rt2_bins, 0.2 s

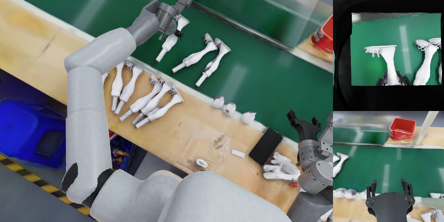R 470 -230 204, 81 10 -58, 13 -99 1, 72. L 598 339 65, 38 -3 -92, -5 -100 1, 30. Camera 117 114 962, 18 10 -98, 49 -87 0

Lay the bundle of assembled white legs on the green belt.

0 128 128 128 128 128 128 0 131 128 115 128 128 128 255
